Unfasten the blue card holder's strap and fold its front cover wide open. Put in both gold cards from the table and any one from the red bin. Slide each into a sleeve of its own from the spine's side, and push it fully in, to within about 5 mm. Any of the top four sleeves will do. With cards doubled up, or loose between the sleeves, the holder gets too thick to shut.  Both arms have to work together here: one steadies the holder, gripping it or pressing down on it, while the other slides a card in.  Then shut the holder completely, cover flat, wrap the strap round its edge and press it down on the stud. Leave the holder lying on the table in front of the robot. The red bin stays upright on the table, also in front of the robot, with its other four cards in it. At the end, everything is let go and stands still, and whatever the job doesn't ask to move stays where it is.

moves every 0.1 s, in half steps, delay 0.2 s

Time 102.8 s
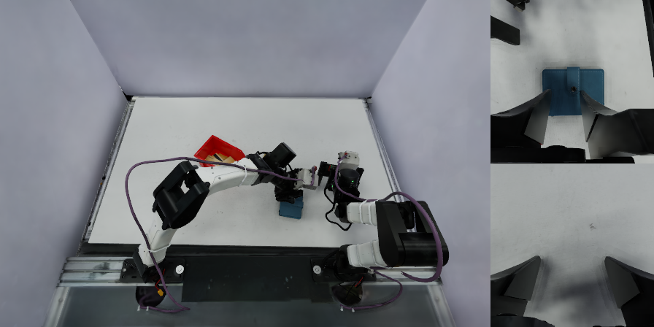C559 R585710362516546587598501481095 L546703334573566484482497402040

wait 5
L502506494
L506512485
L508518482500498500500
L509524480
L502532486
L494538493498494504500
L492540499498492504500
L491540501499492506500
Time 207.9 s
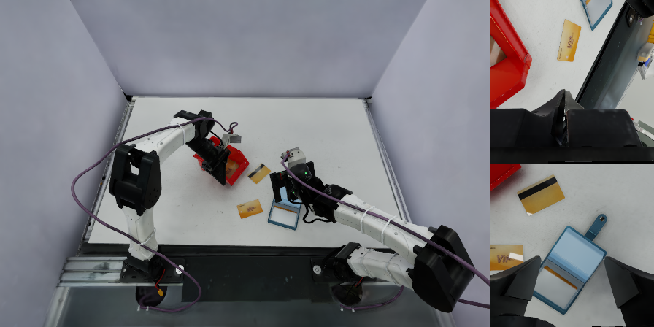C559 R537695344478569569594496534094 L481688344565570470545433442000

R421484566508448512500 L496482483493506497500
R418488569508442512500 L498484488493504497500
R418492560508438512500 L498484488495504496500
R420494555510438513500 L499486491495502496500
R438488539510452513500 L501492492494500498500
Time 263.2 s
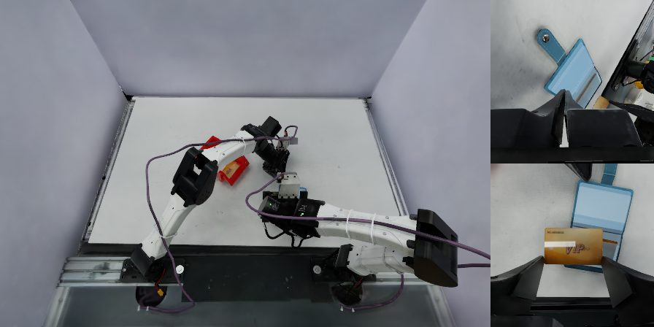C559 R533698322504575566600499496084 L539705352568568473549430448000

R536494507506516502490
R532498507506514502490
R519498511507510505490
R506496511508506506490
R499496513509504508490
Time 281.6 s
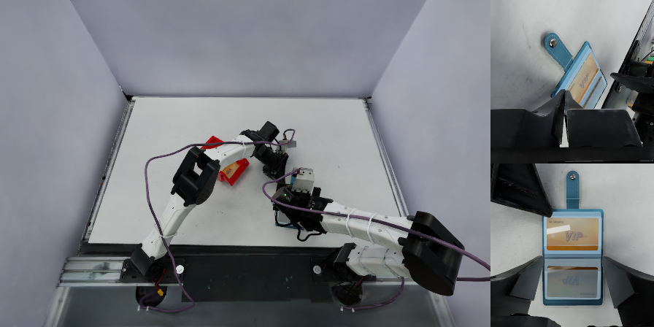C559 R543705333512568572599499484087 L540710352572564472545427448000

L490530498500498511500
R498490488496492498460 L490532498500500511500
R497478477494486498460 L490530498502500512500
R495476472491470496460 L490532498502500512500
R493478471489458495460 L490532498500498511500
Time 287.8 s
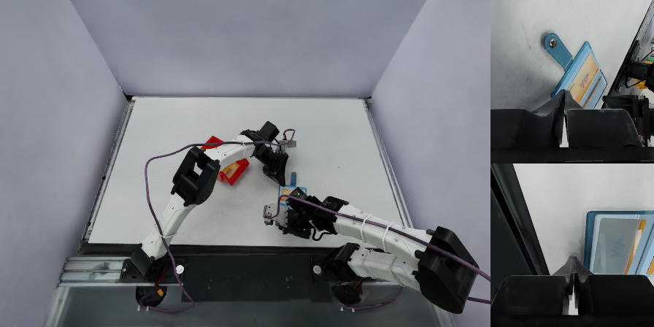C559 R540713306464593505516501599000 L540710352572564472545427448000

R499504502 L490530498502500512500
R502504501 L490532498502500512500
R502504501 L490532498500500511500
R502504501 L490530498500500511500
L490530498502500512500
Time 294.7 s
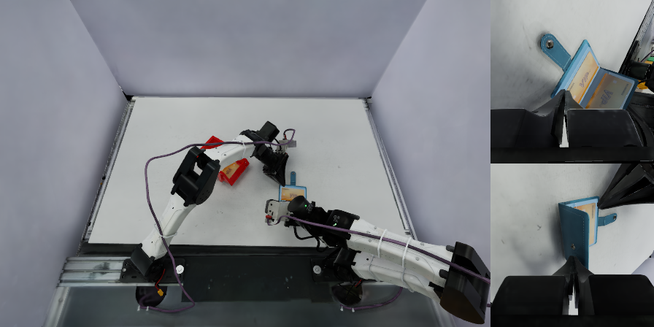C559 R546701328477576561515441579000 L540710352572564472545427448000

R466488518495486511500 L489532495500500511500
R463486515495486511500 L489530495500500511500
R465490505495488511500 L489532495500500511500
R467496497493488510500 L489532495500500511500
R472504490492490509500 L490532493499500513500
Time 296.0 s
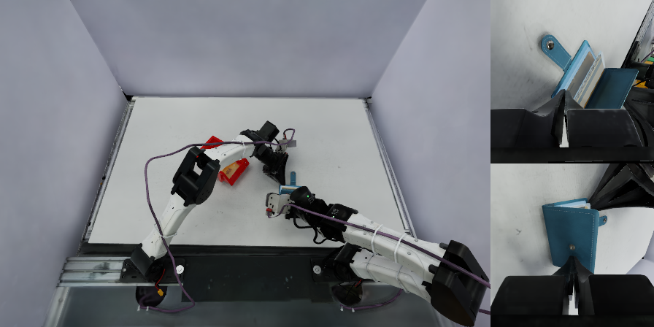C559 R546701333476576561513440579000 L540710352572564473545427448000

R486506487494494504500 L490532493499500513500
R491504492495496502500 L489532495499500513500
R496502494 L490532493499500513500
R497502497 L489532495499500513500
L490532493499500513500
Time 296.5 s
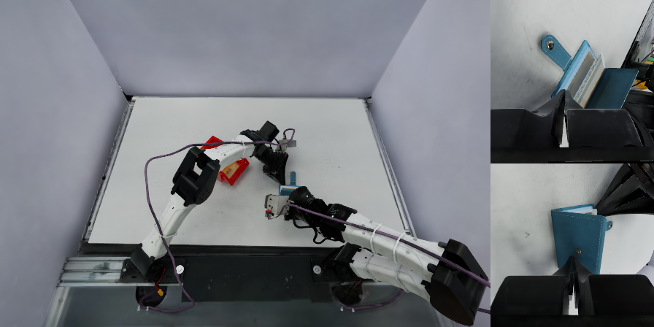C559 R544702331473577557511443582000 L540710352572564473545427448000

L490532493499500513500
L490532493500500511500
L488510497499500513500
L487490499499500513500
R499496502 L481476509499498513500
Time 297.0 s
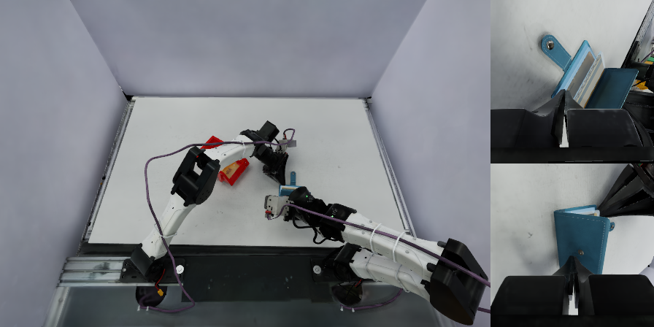C559 R544703331473578557511444582000 L540710352572564473545427448000

R501496503 L476464520500496511500
R501494509496508514500 L482456523491486505500
R502492516493516527500 L492444525482476497500
R499490522487520540500 L505436519475466492500
R497486527488524549500 L515430515471460487500
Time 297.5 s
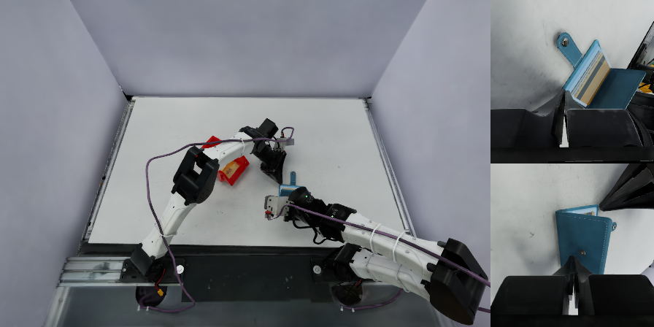C559 R544703331472579555514446583000 L536711356568569476553431451000

R486484527488520554500 L523420512470458483500
R482482527489520556500 L531396520475456478500
R478486521489518556500 L535390524477456477500
R478490517489518556500 L538382529480454476500
R477496508489518556500 L547390533486464477500
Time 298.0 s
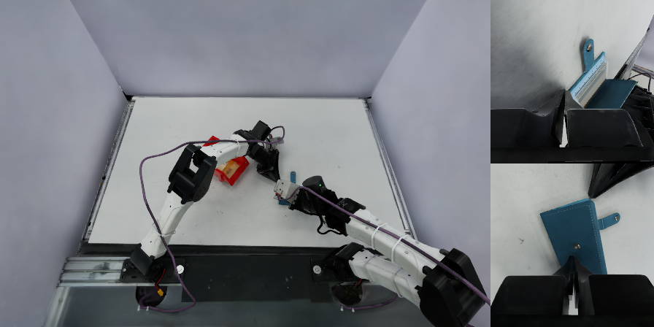C559 R547703335462576554542462583000 L536713357572567481564425482000

R480506500487518555500 L551400533492472477500
R483514493485520555500 L560418532500484480500
R483512493487518551500 L563432527503492482500
R483504495493512543500 L559438521505498483500
R484504497495510537500 L544452510504500486500
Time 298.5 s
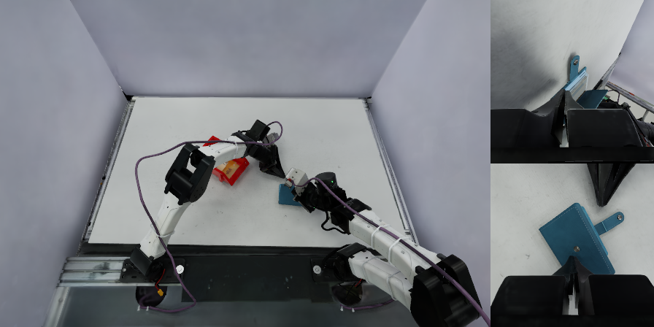C559 R545704336450568554562485577000 L541708363578562490562422499000

R486508498497510533500 L532460496500502489500
R488514497500506526500 L529456493500504489500
R491518496501504518500 L527450494502504490500
R493518495502500512500 L527450494503504488500
R497520497503500508500 L527450494503504488500
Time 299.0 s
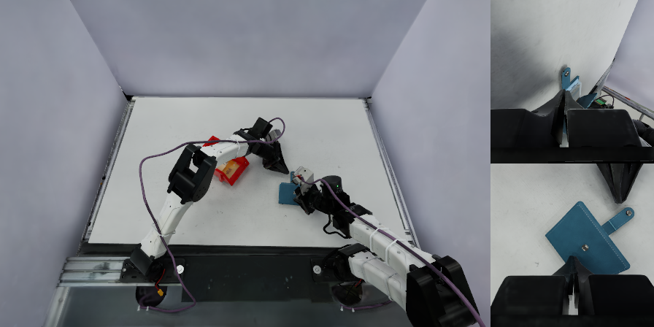C559 R543706335443561555568498573000 L543708365578561492562421500000

R498524495 L525454493502504490500
R499528491 L518460494502504490500
R500526489 L511468496501504492500
R503522488 L502480496
R504522486 L498484499
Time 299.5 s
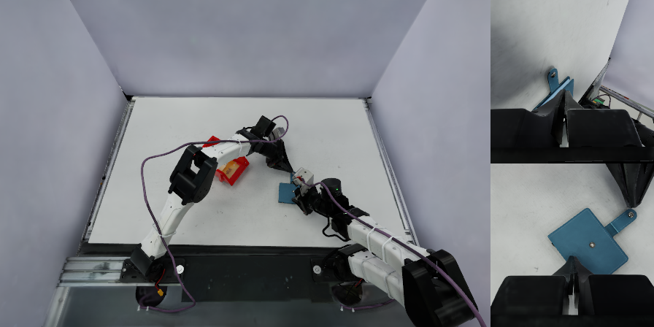C559 R543707336442558557569498572000 L547704364580559492559419498000

R506522485 L497486501
R506524485 L497488503
R506524485 L498488504
R504522485494498499500 L499490502
R504520485492498499500 L499490502
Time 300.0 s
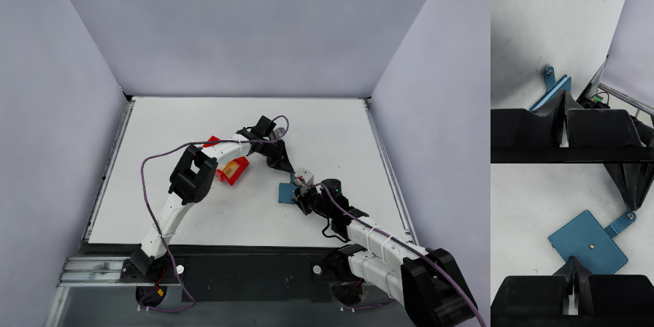C559 R542707337441556558569498572000 L547703364581558490558419499000

R505520483493498497500 L499490502
R505520483493498497500 L499490502
R505520483493498497500 L500494500
R505522483491498496500
R505522483491498496500
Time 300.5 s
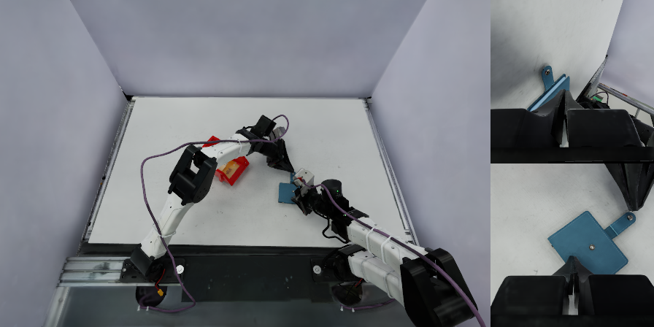C559 R542707337440555558569498573000 L547702364581557491557418498000

R507522483491498496500 L498506499
R507522483491498496500 L498506499
R507522483491498496500 L498506499
R505522483491498496500 L498506499
R505520483493498497500 L498506499
R505520483493498497500 L498506499
R505520483493498497500 L500506500
R505522483491498496500 L500506500
R505522483491498496500 L498506499
R507522483491498496500 L498506499
R507522483491498496500 L498504499
R507522483491498496500 L500504500
R505522483491498496500 L498504499
R505520483493498497500 L498504499499500502540
R505520483493498497500 L500504500499500502540
R505520483493498497500 L500504500499500502540
R505522483491498496500 L500504500499500502522
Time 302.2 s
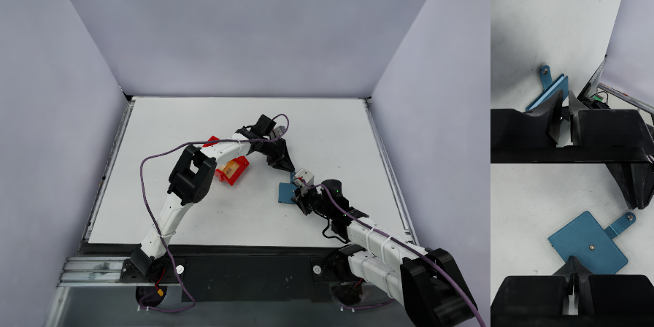C559 R542707337440555558569498573000 L547701364582557491557418497038

R505522483491498496500 L498504499499500502518
R507522483491498496500 L500504500499500502509
R507522483491498496500
R507522483491498496500
R505522483491498496500
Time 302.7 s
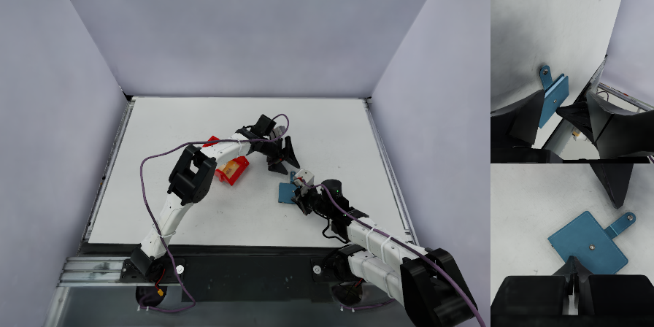C559 R542707337440555558569498573000 L547702364581557491557418497059

R505520483493498497500
R505520483493498497500
R505520483493498497500
R505520483491498496500
R505520483491498496500 L498512504
R505520483491498496500 L499524502
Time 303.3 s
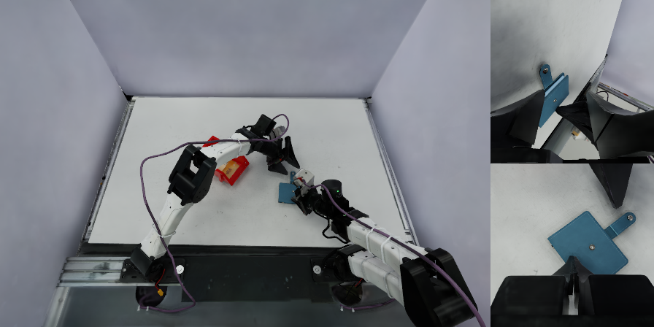C559 R542707337440555558569498573000 L547701364581557491557418497059

R505520483491498496500 L499524502
R505520483491498496500 L500532500
R505520483491498496500 L499536502
R505520483493498497500 L500538500
R504520485493498497500 L500542500
R504520485493498497500 L500546500
R505520483491498496500 L500550500
R504516485493498497500 L499552497
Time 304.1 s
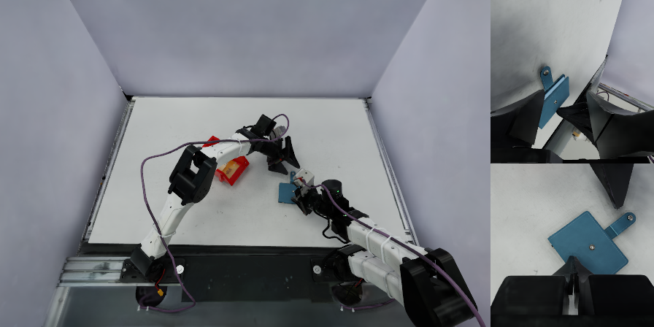C559 R542707337440555558569498573000 L547702364582557491557418497059

R504516485493498497500 L497548497
R504518485491498496500 L497542497
R505520483491498496500 L497538497
R504518485491498496500 L497536497
R504518485493498497500 L498536495
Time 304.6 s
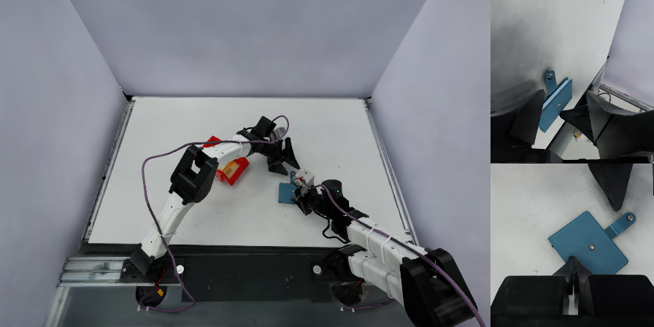C559 R542707337440555558569498573000 L548704365582557491557418496059

R504518485493498497500 L495536496
R504518485493498497500 L496534494
R504518485493498497500 L497524497
R504518485493498497500 L499510497
R504516485493498497500 L498510499
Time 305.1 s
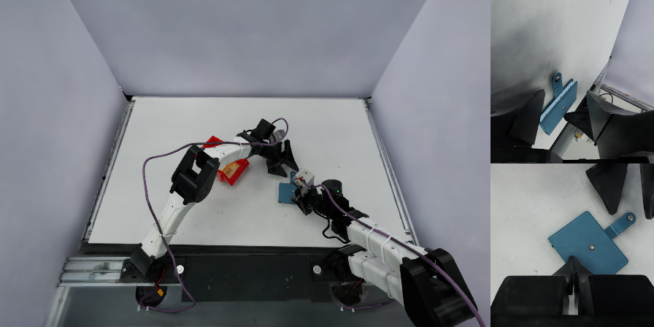C559 R542707337440555558569498573000 L547707364582557491557418497059

R504518485493498497500 L496510498
R504518485493498497500 L496510498
R504518485491498496500 L496510498
R504518485493498497500 L497510497
R504518485493498497500 L497510497
R504518485493498497500 L503508493
R504518485493498497500 L510506491
R504516485493498497500 L515504489
R504518485493498497500 L521502487
R504518485493498497500 L528502486
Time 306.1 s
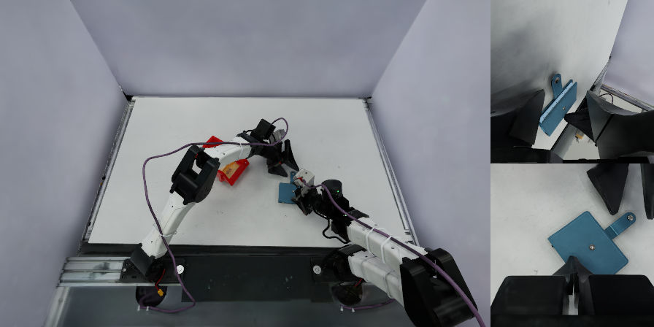C559 R542707337440555558569498573000 L548707365582557491556418496059

R504518485491498496500 L532502486
R504518485493498497500 L535500485
R504518485493498497500 L532502486
R504518485493498497500 L524502489
R504518485493498497500 L522502490
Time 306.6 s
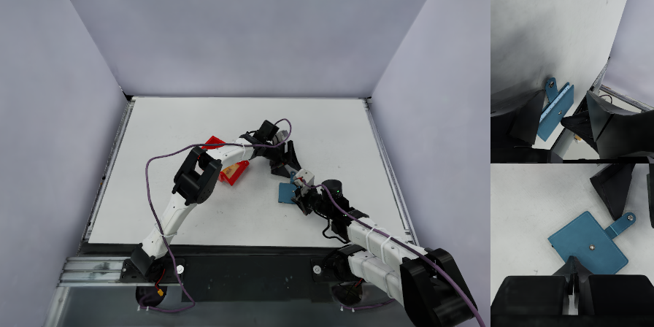C559 R542707337440555558569498573000 L551707363582556491556417496059

R504518485493498497500 L524502489
R504518485493498497500 L523502488
R504518485493498497500 L521502487
R504518485493498497500 L516502487
R504516485493500497500 L514502488
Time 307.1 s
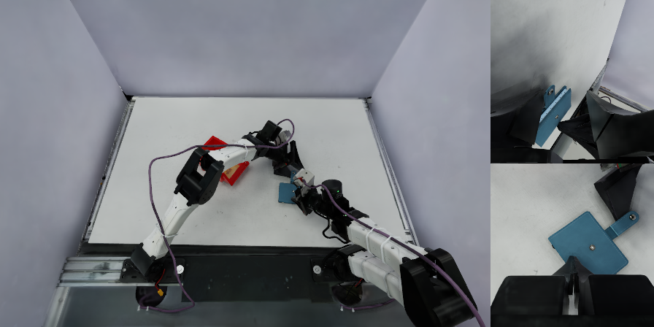C559 R542707337440555558569498573000 L553707363582556491556417497059

R504516485493500497500 L514502488
R504516485491500496500 L512502488
R506518485491500496500 L511502489
R506518485491500496500 L512502488
R506518485491500496500 L509502489
R504516485491500496500 L507502490
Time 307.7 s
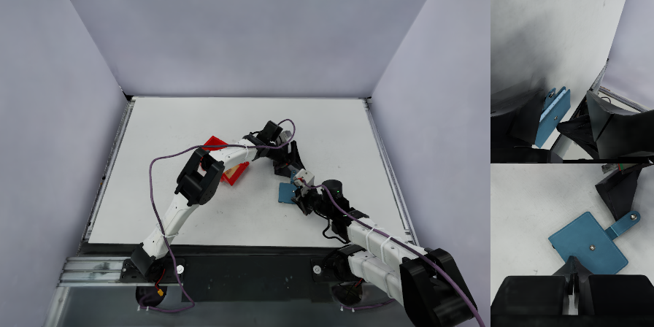C559 R542707337440555558568497573000 L554707363582556492556417497059

R504516485491500496500 L501502494
R506516485491500496500 L498504495
R506518485491502496500 L497502497
R506516485491502496500 L495502496
R504516485491500496500 L500492496
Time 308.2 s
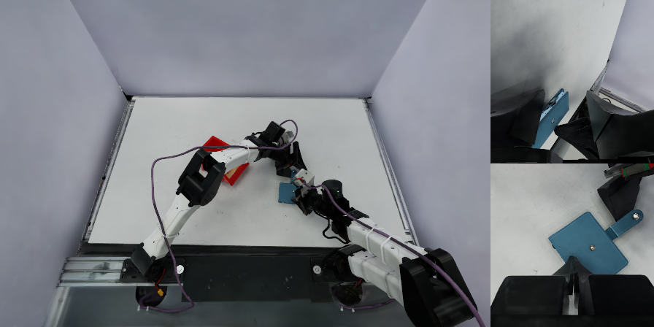C559 R542707337440555558568497573000 L555707362582557492557418496059

R506518485491502496500 L505482493
R506518485491502496500 L506470492
R508518486491502496500 L507458490
R508518486491502496500 L507446490
R508518486491502496500 L507434490
R506518485491500496500 L508434492503500493500
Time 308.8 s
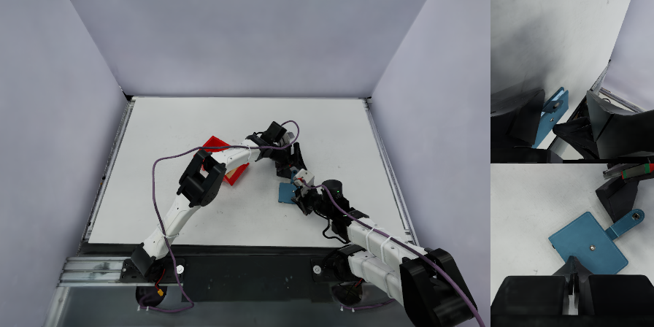C559 R542707337440555558568497573000 L555708361580560491560420499059

R506518485491500496500 L506434496504500491500
R506518485491500496500 L506434496504500491500
R504516485491500496500 L505434498504502491500
R504516485491500496500 L507434499507502490500
R504516485491500496500 L507434499507502490500
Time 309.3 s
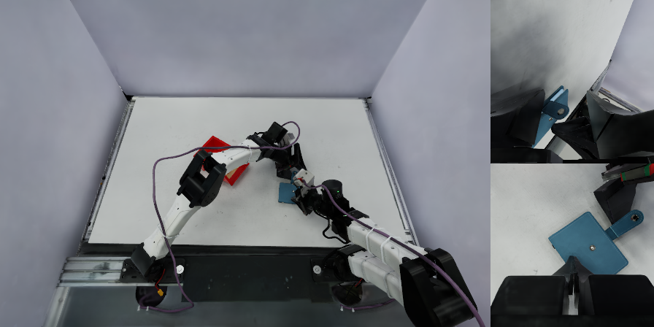C559 R542707337440555558568497573000 L555708360579561490561421500059

R506516485491502496500 L507436499507502490500
R506516485491502496500 L508436501507502488500
R506518485491502496500 L508442506507502488500
R508518486491502496500 L506458507505502489500
R508520486491502496500 L502482510503500493500
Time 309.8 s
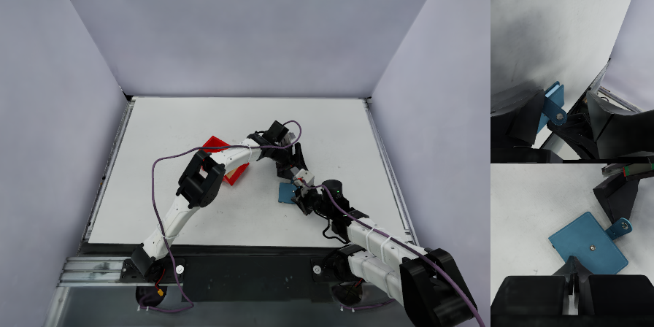C559 R542707337440555558568497573000 L556702359579561491561421499059

R508518486491502496500 L500502511
R506518485491502496500 L500506511
R506516485491502496500 L502506510
R506518485491502496500 L504506506
R508518486491502496500 L504506506
R508520486491502496500 L504506506
R508518486491502496500 L502506505
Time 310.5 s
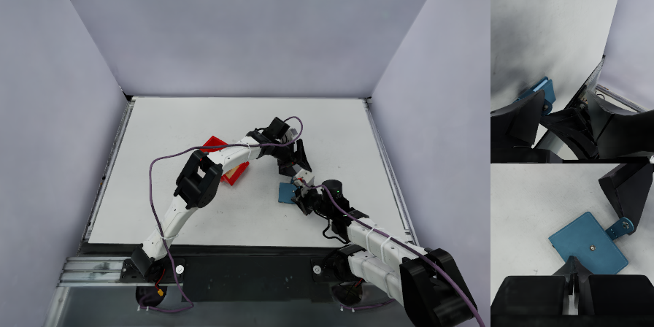C559 R542707337440554558568497573000 L556699359580559491559419497060

R506518485491502496500 L500508504
R506516485491502496500 L499510502
R506516485491502496500 L499512502
R507516488491502496500 L496516500
R507516488491502496500 L492520499495498507500
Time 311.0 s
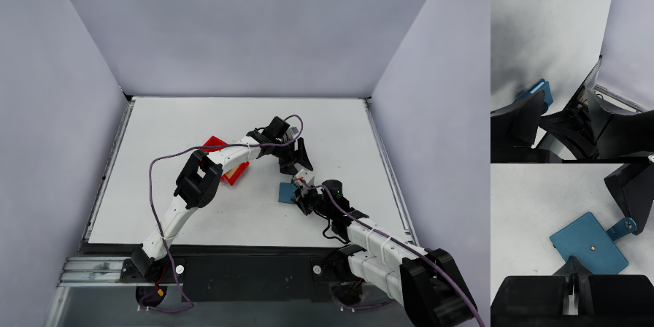C559 R542707337440554558568497573000 L558697359583556491555417495060

R507516488491502496500 L492520499495498507500
R506514487493502497500 L492520499495498507500
R506514487493502497500 L487514484495498507500
R506516487493502497500 L485508470497498507500
R507518488491502496500 L483500458
R507518488491502496500 L488472456
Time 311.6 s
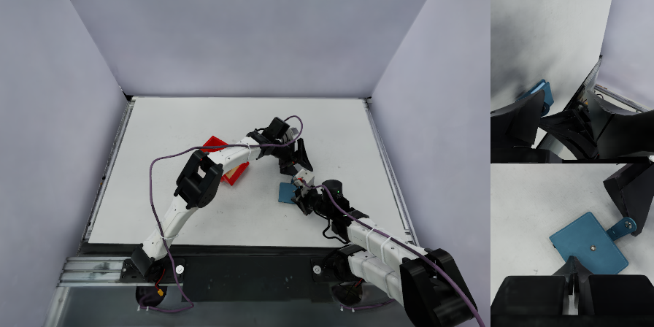C559 R542707337439555558568497573000 L556702358581558490558419499060

R507514490493502497500 L490462463
R506514492493502497500 L494468458
R508514492493502497500 L497472455
R508514492493502497500 L497476451
R506514492493502497500 L497478451
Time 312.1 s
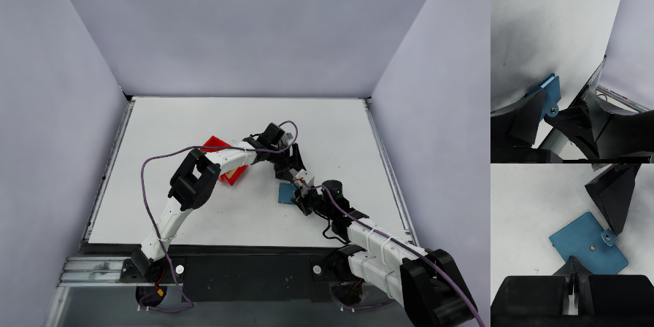C559 R542708336439555558568498574000 L553701356582557494557418498059

R506514492493502497500 L498482449497506503500
R506512492493502497500 L499484447497506503500
R506512492493502497500 L497486442494508504500
R506514492493502497500 L494488439494508504500
R506514492493502497500 L496490439493508506500
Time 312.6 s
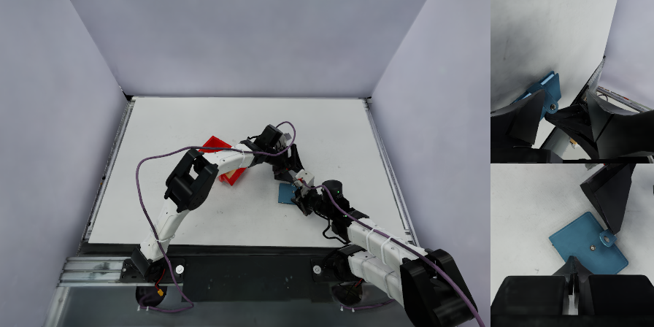C559 R542708336439555557568498574000 L552701355583556496556417497059

R506514492493502497500 L498492443491508505500
R506512492493502497500 L502492444491508507500
R506512492493502497500 L501492446491508507500
R506514492493502497500 L501492446491508507500
R506514492493502497500 L501492446491510507500
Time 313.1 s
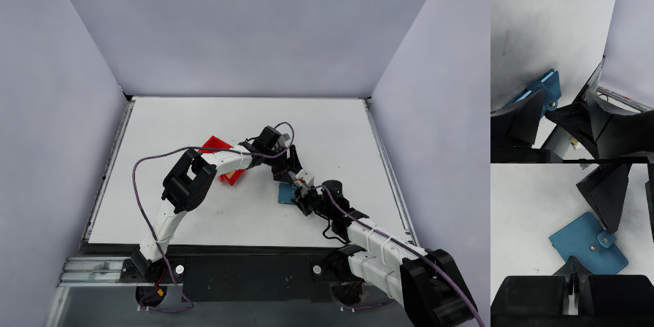C559 R542708336439555557567498574000 L551700354583555497555417496059

R506512492493502497500 L502494449491508507500
R506512492493502495500 L503496458491508507500
R505512493495502496500 L499498476494504504500
R507512494493502495500 L497492507
R509514495493504497500 L497482538508494492500
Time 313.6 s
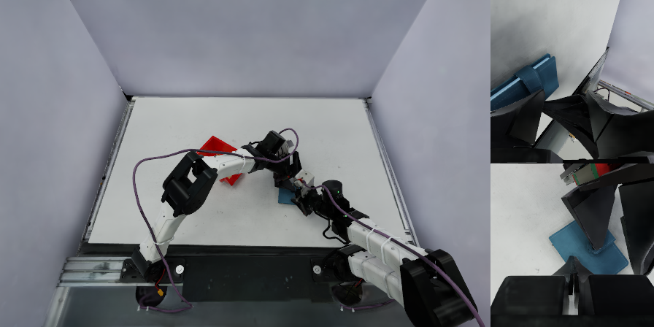C559 R542708336439555557567498574000 L552702342579560487560420499059

R509514495493504497500 L497480549512492492500
R507512494493504497500 L498480545510492491500
R506514492493502495500 L506480533510496491500
R508514492493502495500 L511482520510498491500
R508514492493502495500 L514484508509500493500
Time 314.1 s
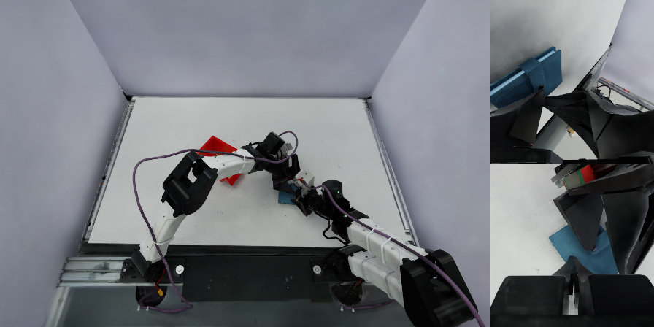C559 R542708336439555557567498574000 L550702345579560489560420501059

R509514495493504497500 L513486506509500495500
R507514494493504497500 L510490502
R508514492493504497500 L506492501
R508514492493502495500 L504494500
R508514492493502495500 L502494501
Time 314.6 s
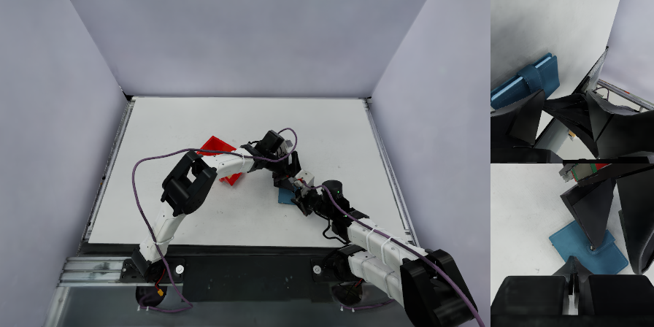C559 R542708336439555557567498574000 L551700347581558491558418498059

R507514494493502495500 L503496499
R508514492493502497500
R508514492493504497500
R507514494493502497500 L500502496
R506514492493502495500 L500502496
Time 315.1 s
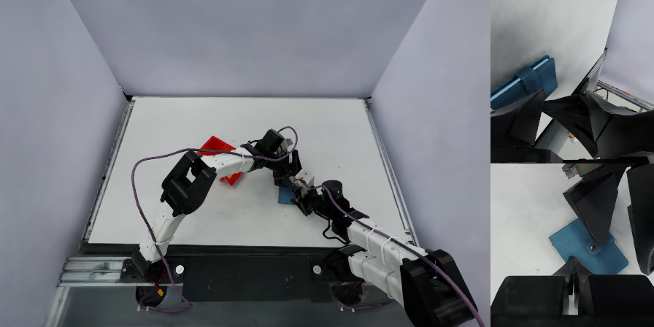C559 R542708336439555557567498574000 L552699347581558492558418498059

R507514494493502495500 L496508489
R508514492493502495500 L494514484
R509514495493504495500 L492520483
R507514494493504495500 L488530482
R507514494493504495500 L489540485
R508514492493504495500 L489544489496500505500
R508514492493502497500 L491538492496500505500
R508512492493502497500 L492540492496500505500
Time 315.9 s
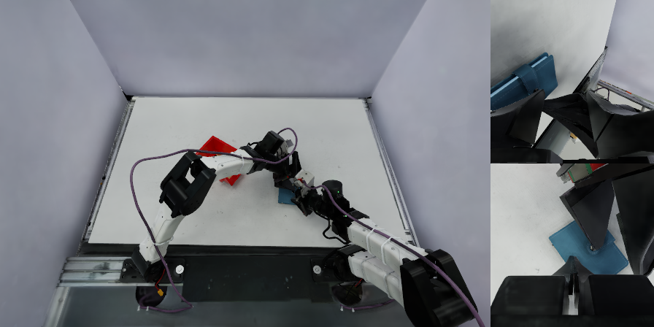C559 R542708336439555557567498574000 L551700346582557492557418496059

R508514492493502495500 L491548492494500504500
R506514492493502495500 L491550490493500506500
R508514492493502495500 L489550489493500506500
R509514495493504495500 L489550489492500508500
R509514495493504495500 L488550488492500508500
